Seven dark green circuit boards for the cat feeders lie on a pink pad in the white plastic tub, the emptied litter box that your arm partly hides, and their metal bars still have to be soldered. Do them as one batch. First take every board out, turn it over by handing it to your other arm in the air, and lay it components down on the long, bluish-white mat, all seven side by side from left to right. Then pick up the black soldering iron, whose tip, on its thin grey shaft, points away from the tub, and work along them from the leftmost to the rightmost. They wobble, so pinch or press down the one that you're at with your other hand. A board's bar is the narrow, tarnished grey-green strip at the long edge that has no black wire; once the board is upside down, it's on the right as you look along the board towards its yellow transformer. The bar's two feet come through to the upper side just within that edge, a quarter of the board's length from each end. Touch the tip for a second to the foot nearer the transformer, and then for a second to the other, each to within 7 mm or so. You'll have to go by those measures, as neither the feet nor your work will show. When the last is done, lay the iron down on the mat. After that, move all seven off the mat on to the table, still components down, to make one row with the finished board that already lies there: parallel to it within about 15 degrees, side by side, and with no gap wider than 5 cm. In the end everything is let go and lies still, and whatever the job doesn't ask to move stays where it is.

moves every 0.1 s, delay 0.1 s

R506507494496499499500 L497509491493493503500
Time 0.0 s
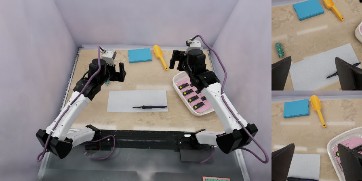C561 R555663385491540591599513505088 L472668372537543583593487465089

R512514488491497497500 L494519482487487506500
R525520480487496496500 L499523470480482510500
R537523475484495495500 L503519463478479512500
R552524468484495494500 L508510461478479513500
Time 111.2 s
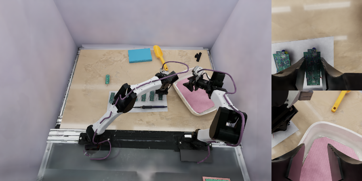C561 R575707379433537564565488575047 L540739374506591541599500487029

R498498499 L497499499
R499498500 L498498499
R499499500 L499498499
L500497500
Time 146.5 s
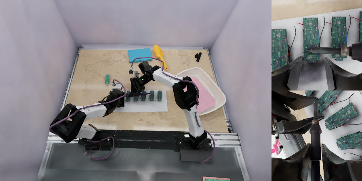C561 R487724363424561477545575547023 L468740360515570570599494485046

L497505498499498502500
L497505498499498502500
L497505499499498502500
L497505499499498502500
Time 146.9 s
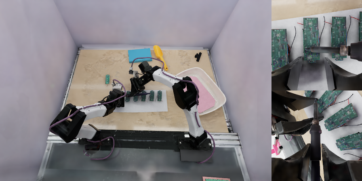C561 R486725363424560477546576547023 L468740360515570570599494485046

L497504498499498502500
R500497501 L497504497
R500496501 L497504497
R500496501 L497504497
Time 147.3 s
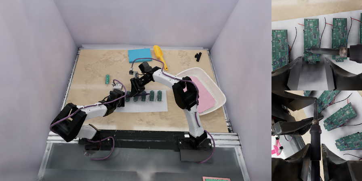C561 R486725363424560477546576546023 L468740361513569571599495486046

R500496501 L497504497
R500496501 L497504497
R500495500 L497504497
R500495500 L497504497
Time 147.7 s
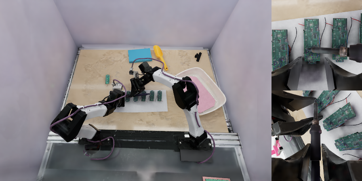C561 R486726363424561478546575547023 L468740361513569571599495487046

R500495500 L497504497
R500496500 L497504497
R500498500 L497504497
L497504497
L497504497
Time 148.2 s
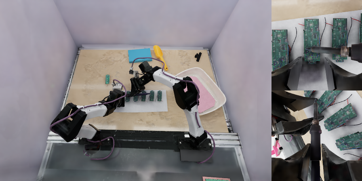C561 R486724363423561478546575547023 L468740361513569571599495487046

L497504497
R500502498499499500490 L497504497498500501468
R499504496498499499490 L497504497498500501468
R499507495 L499504496498500501477
R499510494497499498490 L499504496498501501487
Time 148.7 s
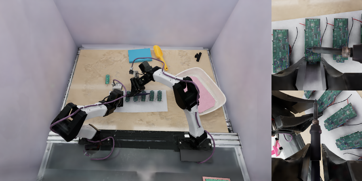C561 R486724363423561478546575547023 L467740361512569571599496487028

R500512493497499498490 L499503496498501501487
R500514493496499498490 L499504496498501501487
R500514494496499498490 L499503497
R500514495496499498490 L499503497
R500514495496499498490 L499503497
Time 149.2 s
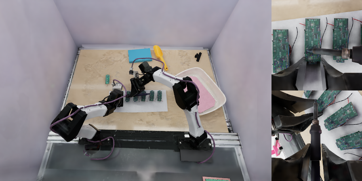C561 R486725363424561478546575547023 L467740361512569571599496487028

R500514495496499498490 L499503497
R500514495496499498490 L499503497
R500514495496499498490 L499503497
R500513495496499498490 L499503497
R500512495496500498490 L499503497
R500509496497500499490 L499503497
R500504498 L499503497
L499503497
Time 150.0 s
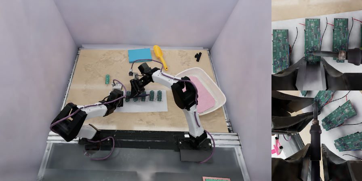C561 R486728362425561476547576545023 L467740361512569571599496487028

L499503497
L499503497
L499503497
L499503497
L499503497
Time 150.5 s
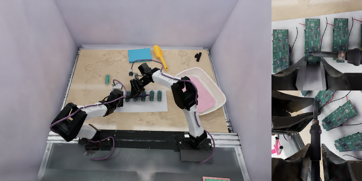C561 R486728362424561476546576545023 L467740361512569571599496487028

L499503497
L499503497
L499503497
L499503497
L499503497
L499503497
L499503497
L499503497
L499503497
L499503497
L499503497
L499503497
L499503497
L499503497
L499503497
R500490501502500501490 L499503497
R500480502505500502490 L499503497
R499472502506500503490 L499503497
R499464502508500504490 L499503497
R500465510507500504490 L499503497
R500467518507499504490 L499503497
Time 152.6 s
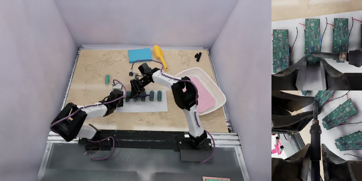C561 R487727361425561475547576545023 L467740361512569571599496487028

R499472528506499504490 L499503497
R498477535506498504490 L499503497
R501494534504498502490 L499503497
R504507527501497501490 L499503497
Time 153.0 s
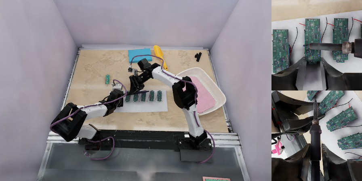C561 R486722368425561477547575546023 L467740361512569571599496487028

R503507516500497501490 L499503497
R500500510502497502490 L499503497
R498490508504497504490 L499503497
R499490508505498504490 L499503497
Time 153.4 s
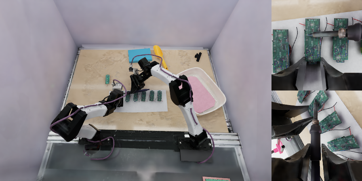C561 R487727370426562473549576543023 L467740361512569571599496487028

R498490508505498504490 L499503497
R498491508506498504490 L499503497
R498490508506498504490 L499503497
R498491508505498504490 L499503497
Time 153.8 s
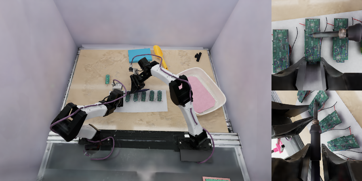C561 R487727370427562473548576544023 L467740361512569571599496487028

R498491508505499504490 L499503497
R498491507504499503490 L499503497
R499494505503500503490 L499503497
R498494504502500502490 L499503497
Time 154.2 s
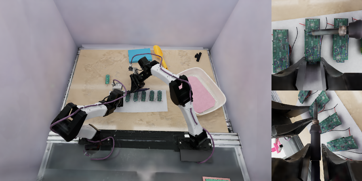C561 R487726371426562474547575546023 L467740361512569571599496487028

R499496502 L499503497
R498496502 L499503497
R498496501 L499503497
R498497501 L499503497
R498497500 L499503497
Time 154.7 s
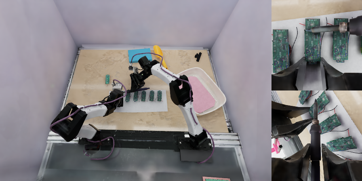C561 R487725372426562475546575547023 L467740361512569571599496487028

R499498500 L499503497
R499498500 L499503497
R499498500 L499503497
L499503497
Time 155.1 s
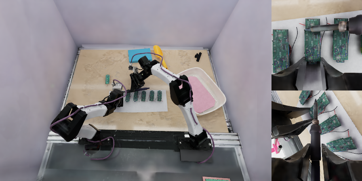C561 R487725372425561475546575547023 L467740361512569571599496487028

L499503497
L499503497
L499503497
R502503500 L499503497
R503506501498500500490 L499503497
R504509502 L499503497
R505511502 L499503497
R504513501498500498490 L499503497
R503514500497500498490 L499503497
R502514499497499498490 L499503497
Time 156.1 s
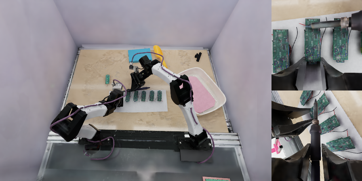C561 R487725373424561475545576547023 L467740361512569571599496487028

R502512498498499498490 L499503497
R503511497498499498490 L499503497
R504510496498499498490 L499503497
R503510496497499498490 L499503497
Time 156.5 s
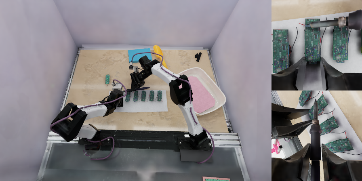C561 R487726374424560475545576547023 L467740361512569571599496487028

R503509496497500498490 L499503497
R503508496497500498490 L499503497
R502505497 L499503497
R502503498 L499503497
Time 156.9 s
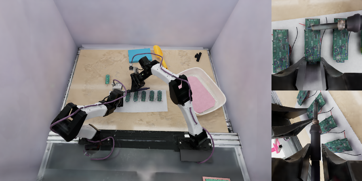C561 R487727373425561474546576546023 L467740361512569571599496487028

R502502498 L499503497
R501502499 L499503497
R501502499 L499503497
R501502499 L499503497
R501502499 L499503497
L499503497
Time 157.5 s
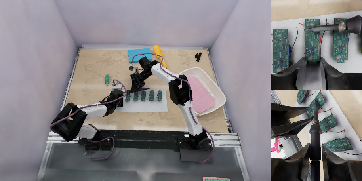C561 R488728373425561473546576546023 L467740361512569571599496487028

L499503497
L499503497
L499503497
R500502500 L499503497
R500503500 L499503497
R500503500 L499503497
R500503500 L499503497
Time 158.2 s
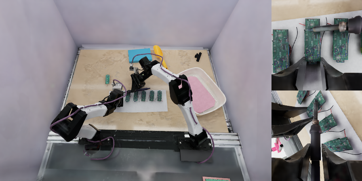C561 R488728373425560473545577545023 L467740361512569571599496487028

R500502501 L499503497
R500502501 L499503497
R501502501 L499503497
R501502501 L499503497
R501502501 L499503497
R501502501 L499503497
R500502501 L499503497
R501502501 L499503497
R501502501 L499503497
R501502501 L499503497
R501502501 L499503497
L499503497
L499503497
L499503497
L499503497
L499503497
L499503497
L499503497
L499503497
L499503497
L499503497
L499503497
L499503497
L499503497
L499503497
R500491501503500501490 L499503497
R499481502505500502490 L499503497
R499473503506500503490 L499503497
R499465503508500504490 L499503497
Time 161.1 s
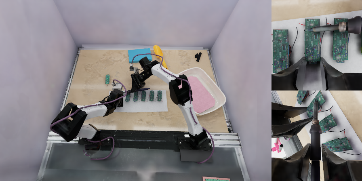C561 R488728373425560473545577545023 L467740361512569571599496487028

R502463501507500503490 L499503497
R505462497507500504490 L499503497
R506463493505499505490 L499503497498500501519
R507463489503499507490 L499503497498500501519
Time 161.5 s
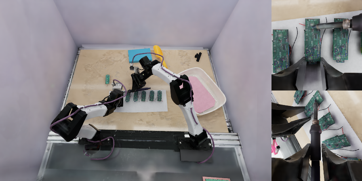C561 R490727372428565476549573548023 L467740361512569571599496487029

R507464491503499508490 L499503497498501501517
R507464492503499509490 L496504497
R506463494504499510490 L498498499500500500500
R504463495505499511490 L499492500502500498500
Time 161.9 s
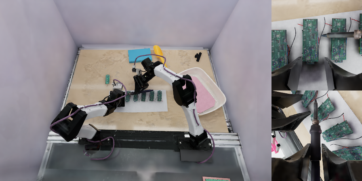C561 R495727368430567475552572545023 L468740361513570571599495487045

R504463494505498511490 L502482502506500496500
R503463495505498511490 L504472505509500493500
R503465495505498511490 L509466503509500493500
R504468494505499511490 L513463501509500493500
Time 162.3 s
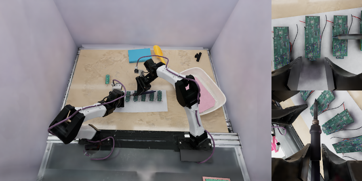C561 R498726366430567475552572545023 L467738359513570570599495487046

R502472494505499511490 L529470498506501495500
R500476495504499511490 L544474500506501495500
R495478498504498511490 L546482509506500495500
R493480499504498511490 L539490517507498494500
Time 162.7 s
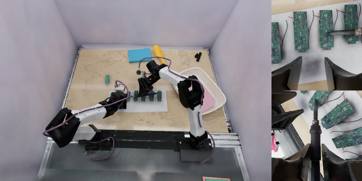C561 R501726363429566477552572546023 L476735354517571568598495480046

R493479499503498510490 L524493521507496494500
R493479499502498509490 L519489524509496492500
R493478500502498509490 L520479525512497490500
R493478500502498508490 L518477523512498490500
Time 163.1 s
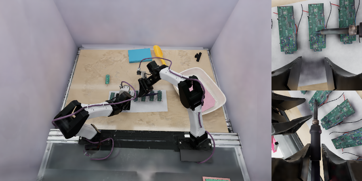C561 R501727363428566477551572547023 L477740354514574566598498482046

R493478500502498508490 L516478521511498491500
R493478500502499508490 L515478519510498491500
R493478500502499508490 L515478519510498491500
R493479500502499508490 L515478518510498491500
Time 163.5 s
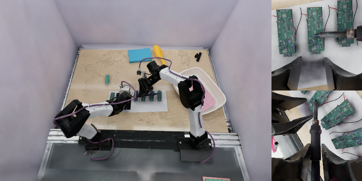C561 R501727363428566477551572547023 L478740355514573567598497482046

R494480499501499508490 L514479517510498492500
R495486499500499506490 L512481515508498493500
R497494498499499503490 L510484512507499494500
L507487508505499496500
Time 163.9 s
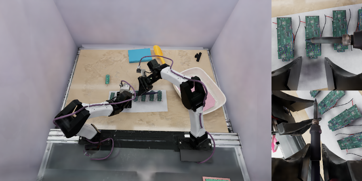C561 R499721363424561478545574550023 L481737359517568571598493483046

R500503500 L504492504503500498500
R500503500 L501496501
R501503500
R501503500 L500501498
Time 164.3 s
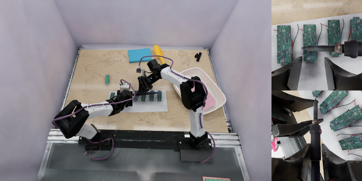C561 R499721363423560478544575550023 L482734360518565574598491484046

R501503500 L500502498
R501503500 L500502498
R501503500 L500502498
R501503500 L499502498
R501503500 L499502498
R500503501 L499502499
R500503501 L499502499
R500502501 L499502499
R500502501 L499502499
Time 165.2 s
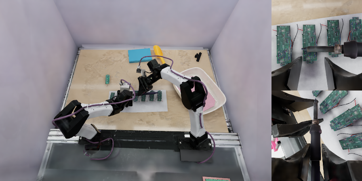C561 R499721363424561477545575549023 L482734360518565574598491484046

R500503501 L499502499
R500503501 L499502499
R500502501 L498508498497500502500
L497513497496499503500
R500502499 L496518496494499504500
R500504497499501500490 L496521495494499505500
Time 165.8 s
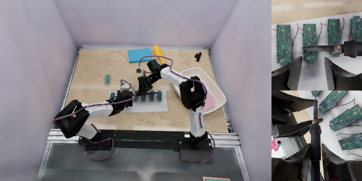C561 R499721363424561477545575549023 L482736360517567572598493484046

R500507495 L497517496495499504500
R500509493498501499490 L498512497496499503500
R500508493 L499507499
R500505495 L500505499
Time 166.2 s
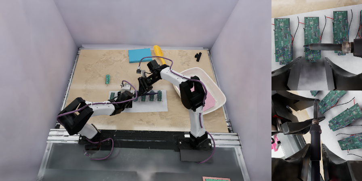C561 R499722362424561477545575548023 L481740359514570570599496484046

R500503497 L499505499
R500503497 L499505498
R500503496 L499505498
R500503497 L499505498
R500503497 L499505498
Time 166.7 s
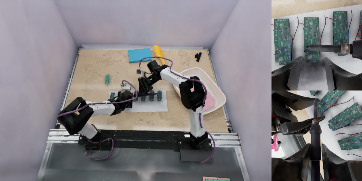C561 R499723362424561477546575548023 L481740359514570570599496484046

L499505498
L498505497
R500497501 L498505497
R500497501 L498504497
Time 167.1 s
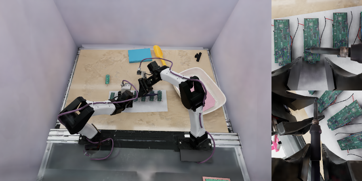C561 R499724362424561477546576546023 L481740359514570570599496485046

R500497500 L498504497
R500497500 L498504497
R500497500 L498504497
R500497500 L498505497
R500497500 L498504497
R500497500 L498504497
R500497500 L498504497
R500497500 L498504497
R500497500 L498504497
R500498500 L498504497
L498504497
L498504497
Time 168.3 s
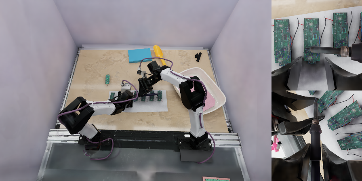C561 R499724362424561477546575547023 L481740359514570570599496485046

L498504497
L498504497
R499502498 L498504497498500500468
R499504496 L498505497498500500468
R498507494498499499490 L499504497498501500477
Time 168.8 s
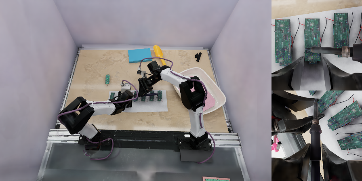C561 R500724362424561477546575547023 L481740360513570571599496486029

R498510494 L499504497498501500487
R497510495498499499490 L499504497498501500487
R498512496497500499490 L499504497499501500487
R499513497497500498490 L499503497
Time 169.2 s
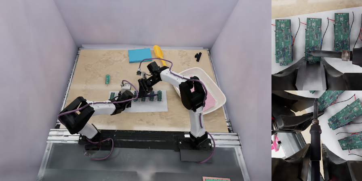C561 R499724361424561476546575547023 L481740360513570571599496486029

R499513498497500498490 L499503497
R499512498497500499490 L499504497
R499512498497500499490 L499504497
R499512498497500499490 L500503497
R499512498497500499490 L500503497
R499512498497500499490 L500503497
R499512498 L499503497
R499512497497500499490 L499503497
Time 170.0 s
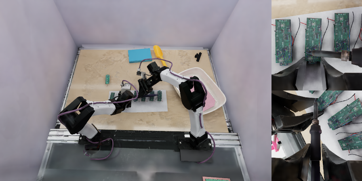C561 R499725361424561477547575546023 L481740360513570570599496486029

R500510497 L499503497
R500505498 L500503497
L500503497
L499503497
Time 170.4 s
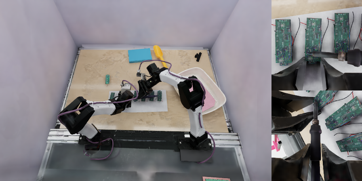C561 R499728360425561475547576545023 L481740360513570571599496486029

R500501500 L499503497
R500502500 L499503497
L500503497
L499503497
L499503497
L499503497
L500503497
L499503497
L499503497
L499503497
L500503497
L500503497
L499503497
L499503497
L499503497
L500503497
L499503497
L499503497
L499503497
L499503497
L499503497
L499503497
L500503497
R500492500502500500490 L500503497
R499483501505500502490 L500503497
R499476502506500503490 L499503497
R499469502508500503490 L499503497
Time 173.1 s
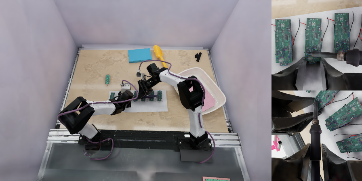C561 R499728360425561475547576545023 L481740360513570571599496486029

R500470509507500503490 L499503497
R502470517506500503490 L499503497
R502472524505501503490 L499503497
R502474530505501503490 L499503497
